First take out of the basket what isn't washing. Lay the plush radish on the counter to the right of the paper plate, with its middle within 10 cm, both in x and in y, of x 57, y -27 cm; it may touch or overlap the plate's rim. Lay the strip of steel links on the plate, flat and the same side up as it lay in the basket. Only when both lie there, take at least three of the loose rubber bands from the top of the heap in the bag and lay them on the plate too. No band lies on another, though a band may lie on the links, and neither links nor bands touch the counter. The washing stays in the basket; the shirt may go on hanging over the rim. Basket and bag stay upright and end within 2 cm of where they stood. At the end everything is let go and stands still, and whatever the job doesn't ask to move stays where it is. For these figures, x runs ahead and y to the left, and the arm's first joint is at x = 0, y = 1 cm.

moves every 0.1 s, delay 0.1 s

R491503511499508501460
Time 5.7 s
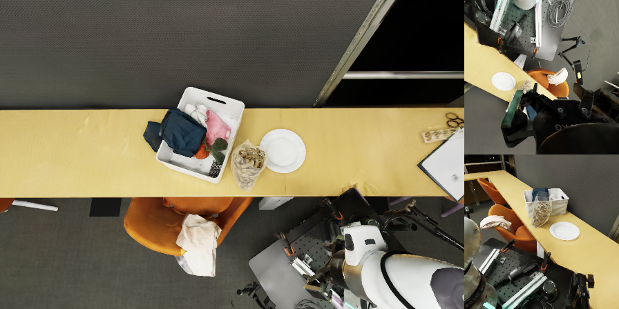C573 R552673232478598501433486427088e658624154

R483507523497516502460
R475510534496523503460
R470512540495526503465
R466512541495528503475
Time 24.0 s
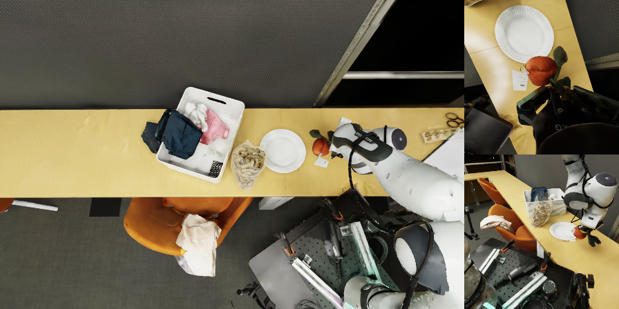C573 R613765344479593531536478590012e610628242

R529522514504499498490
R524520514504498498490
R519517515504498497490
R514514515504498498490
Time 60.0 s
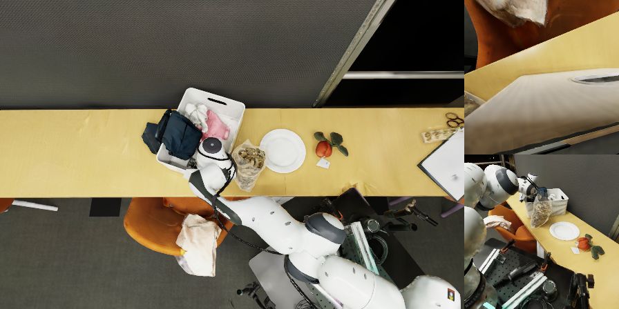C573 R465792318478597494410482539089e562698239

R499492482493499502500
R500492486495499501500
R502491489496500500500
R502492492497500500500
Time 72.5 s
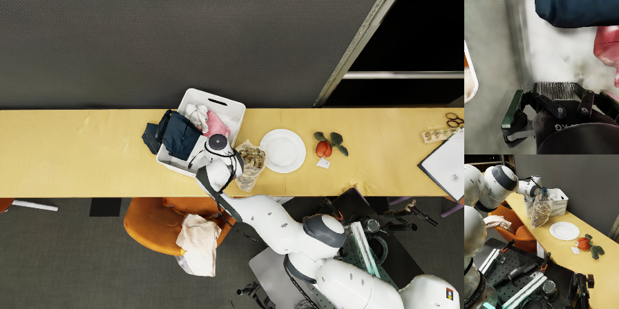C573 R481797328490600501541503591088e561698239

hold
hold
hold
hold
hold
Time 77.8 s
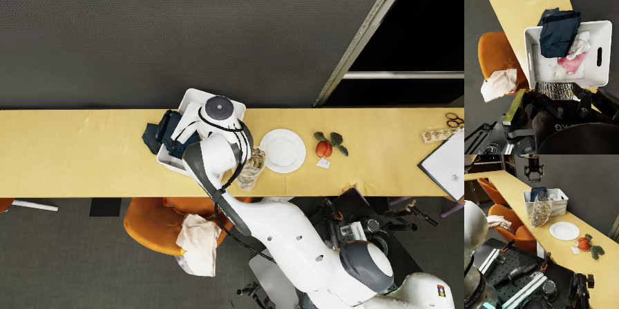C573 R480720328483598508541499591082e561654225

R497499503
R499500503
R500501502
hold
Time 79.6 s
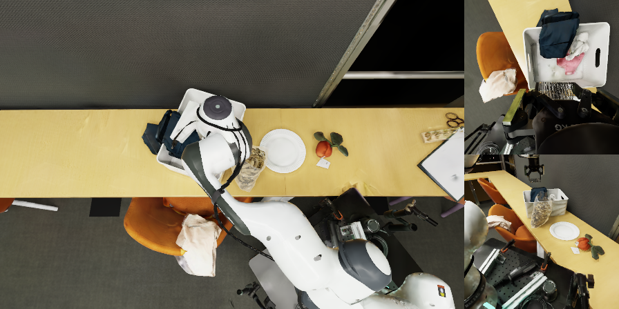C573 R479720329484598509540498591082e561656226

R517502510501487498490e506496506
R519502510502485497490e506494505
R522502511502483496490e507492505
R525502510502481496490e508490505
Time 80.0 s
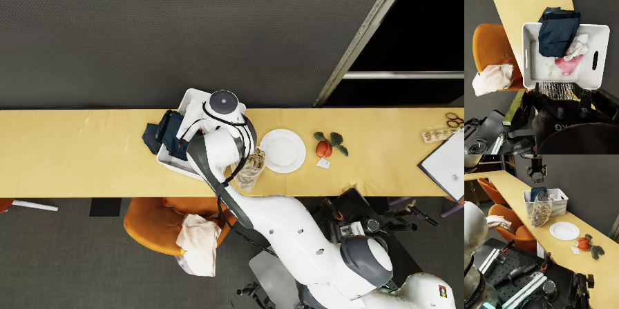C573 R483721332484598509532497595082e562656228

R527501510502479496490e510488505
R529500510502477496490e511485504
R531500509502476496490e512483503
R533500508501474497490e513482503
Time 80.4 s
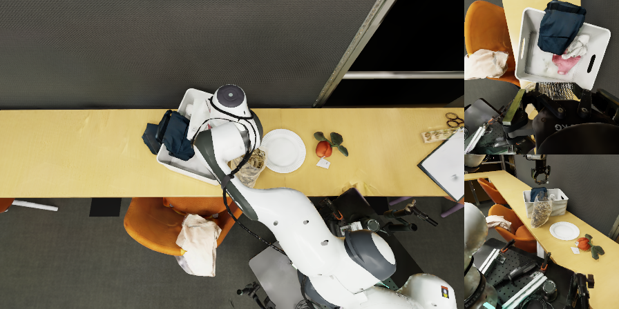C573 R491722338487599508512493599082e564655231

R534501507501473497490e513481502
R535502507501471497490e514480502
R535502506502470496490e514480501
R536502505502468496490e515479501
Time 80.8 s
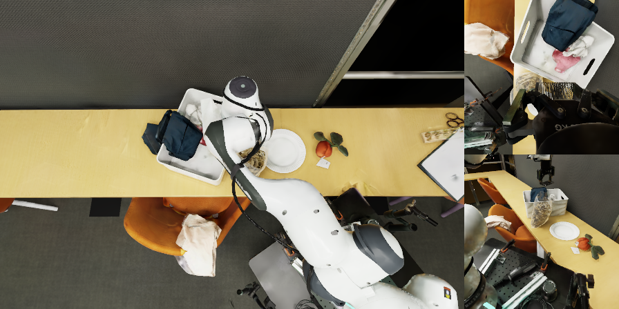C573 R500723342488599506487492599082e567653234

R536503504502467496490e515479500
R536503504502466497490e516478500
R536503503502465497490e516478500
R536503502502464497490e517478500
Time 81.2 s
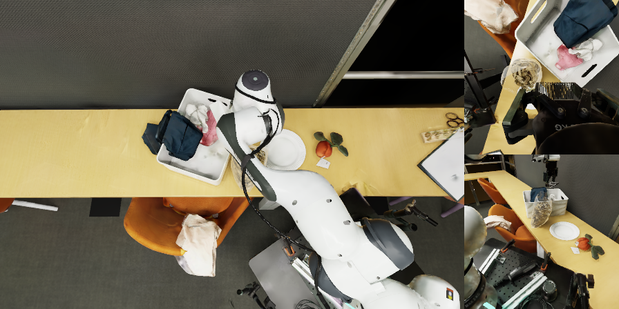C573 R510724346491599504457492590082e571650236

R536503501502462497490e518478500
R535502499501461497490e518477499
R535502498501461497490e519477499
R535502497501460497490e519477498
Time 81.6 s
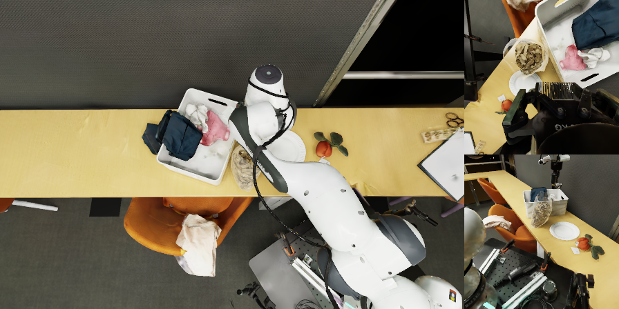C573 R520725348492600502429493570082e575647238

R535502497502459497490e519477497
R534501496502459497490e519476496
R533501494502458497490e519476495
R532501493501458497490e520477495
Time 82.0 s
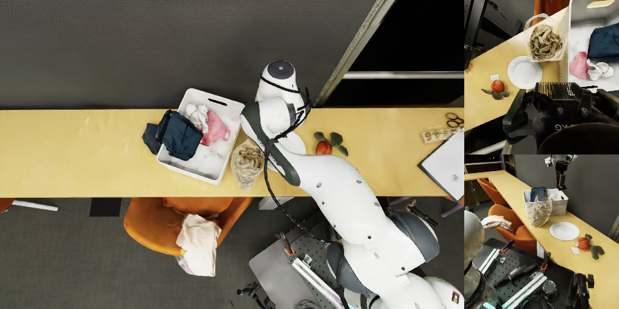C573 R530725350495600500408495539082e580644240

R531500492501457497490e520477494
R530500492501457497490e520477494
R529499492501457497490e520477493
R528499491502458498490e519477492
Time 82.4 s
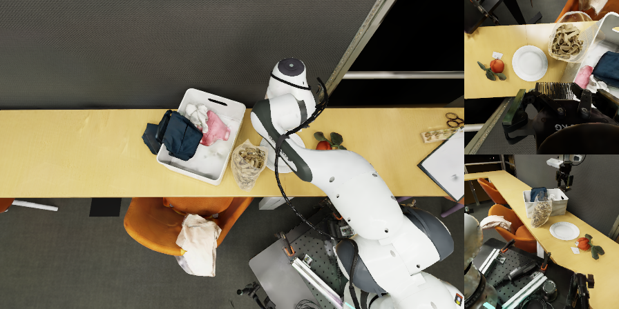C573 R539725351497600498400497501082e585640241

R527499491502458498490e519478491
R526498490501458497490e519478491
R525498489501458497490e519479491
R523497490501459497490e519479491
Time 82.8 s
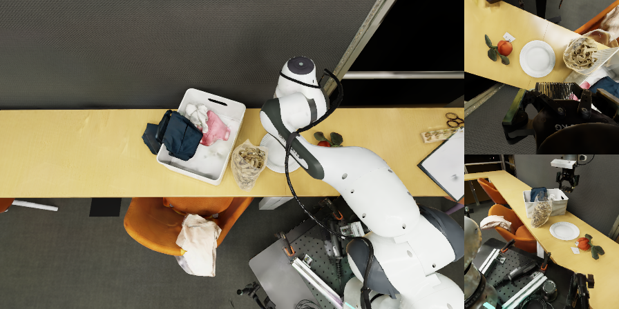C573 R547725351500600498407499463082e589637241

R522497490501460497490e518480490
R522497490502461497490e518480489
R520497490502462497490e517480488
R519497489502463497490e516481488
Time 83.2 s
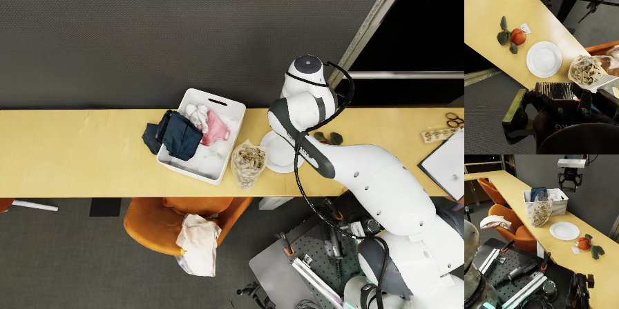C573 R553724350503600497426500433082e593634241

R518497489501464497490e516482488
R517497489501465497490e515483488
R516497490501466497490e514483488
R515497491502468497490e514484488
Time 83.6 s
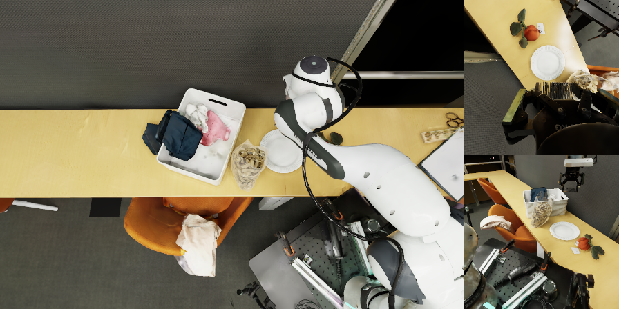C573 R558722349505600498450501413082e597631240

R513497491502470497490e513485488
R512497491502472497490e512485488
R511497491502474497490e511486488
R510498491502476497490e510487489
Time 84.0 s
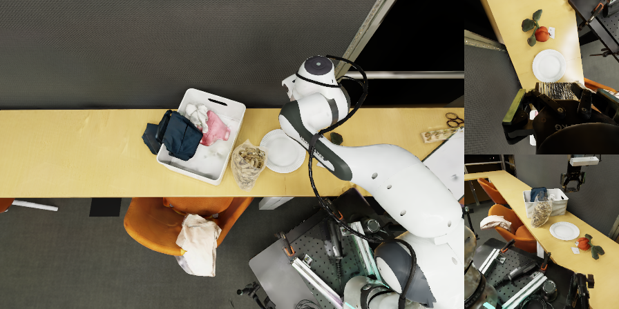C573 R562721349507600499474501404082e599629239

R508498491502479498490e509488489
R507499492502481498490e508489490
R506499492502483498490e507490490
R505500493502486498490e507491491
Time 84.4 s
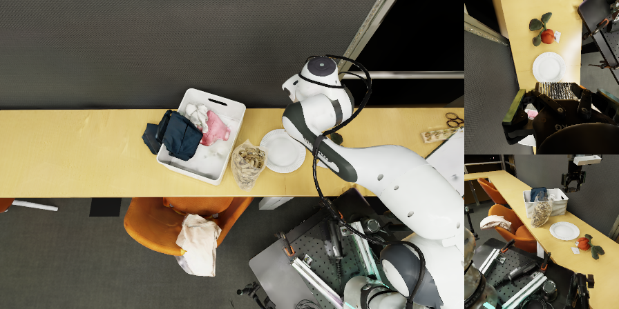C573 R565720348508600500489501401082e601628238

R503500493502489498490e506492492
R502501494502491498490e505492492
R501501494502493498490
R501501494502494498490
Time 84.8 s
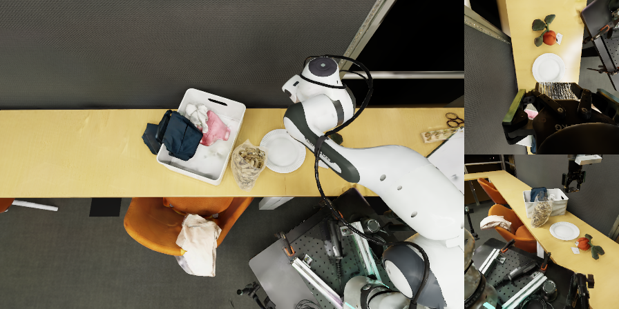C573 R565720348509600500495500400082e602627238

R501501494502494499490
R501501494502495499490
R502501495501497499490
R502501496
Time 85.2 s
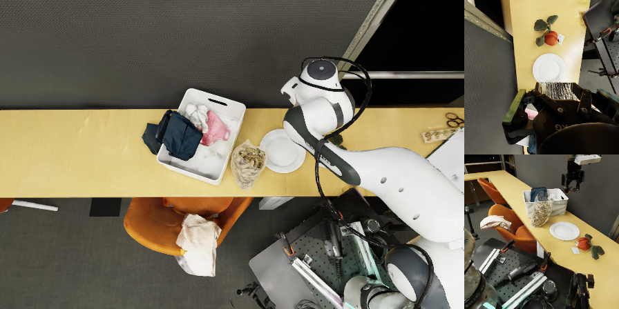C573 R565720347510600502500502400082e602626237

R501501498
hold
hold
R499501502
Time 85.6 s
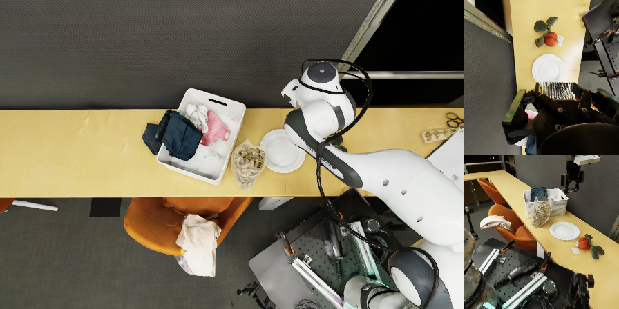C573 R566720346510599502501502400082e603625236

R499500502
R499500502
R499500502
R499500502
R499500502
R499500502
R499500502
R499500502
R499500502
hold
hold
R500502501
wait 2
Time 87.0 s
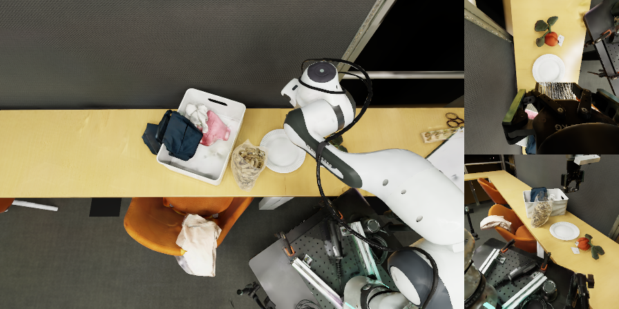C573 R565720347510599502501502400082e603626236

hold
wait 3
R500514499
R499529499
R498543499
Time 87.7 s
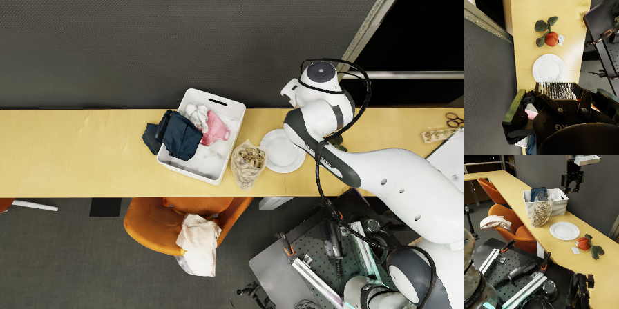C573 R566721347510599502501502400082e602626237

R496552500
R496555499
R495554498
R494551497
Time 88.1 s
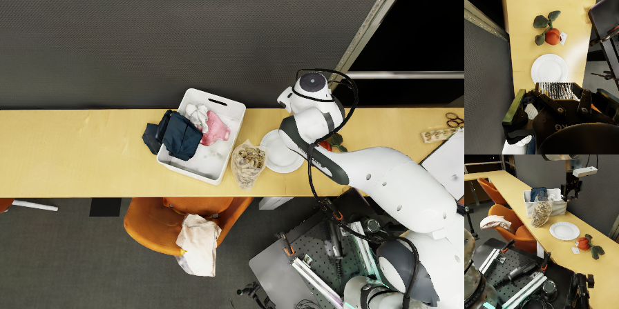C573 R566735348512599501501501400082e600630240

R493550497
R492549496501500503490
R492550496501500503490
R492550496500501503490
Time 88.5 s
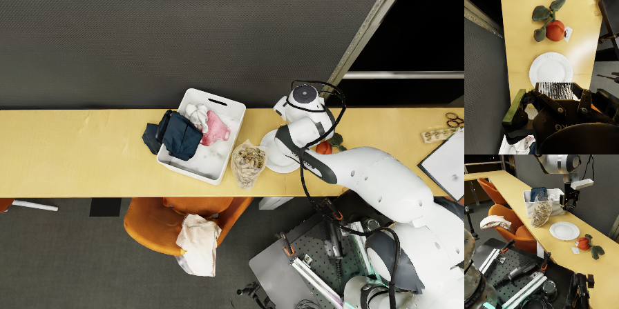C573 R565750348512599502501502400082e597635245

R493550496500501503490
R493550496500501503490
R492550496501501503490
R492545496501501503490
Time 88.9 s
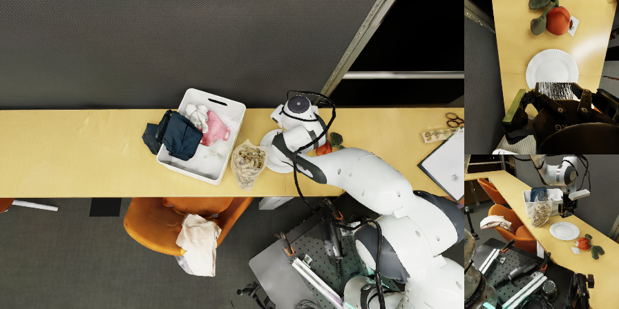C573 R564765347512599502501502400082e595641249

R492545497500501503490
R493545497500501503490
R493543498500501503490
R493539500501501503490
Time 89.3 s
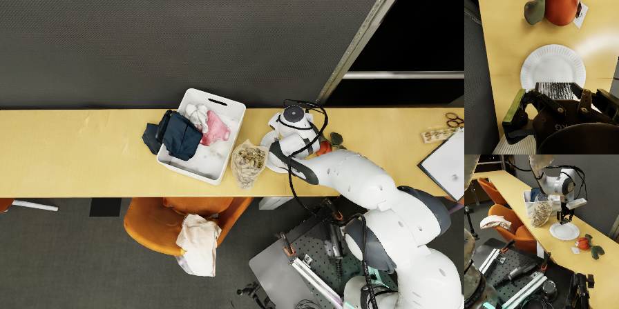C573 R564779346512599502501502400082e592648252

R493533501501501503490
R493527501500501503490
R493521501500501503490
R493517501500501504490
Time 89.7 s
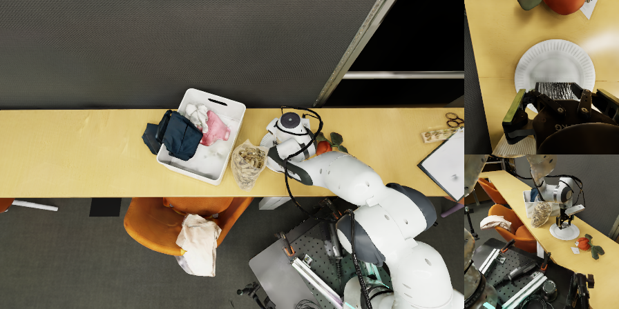C573 R564789346513599502502502400082e590654255

R493514501500501504490
R494510501500501504490
R495509501500501503490
R495509500500501503490
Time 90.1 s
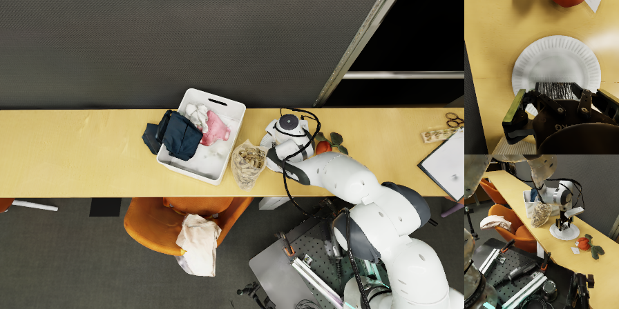C573 R563792346513599502502502400082e590657256

R495510500500501503490
R495511500500501504490
R495509500501501504490
R495507500501501504490
